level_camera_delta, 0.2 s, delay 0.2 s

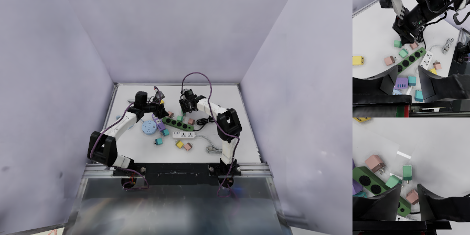R 79 863 587, -23 83 50, 92 2 39, 42. L -66 751 501, 83 41 38, 49 -23 -84, 56. Camera 944, 0 86 52, 100 0 0

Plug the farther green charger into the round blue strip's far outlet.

R494512507502497499499 L514495502503511501499
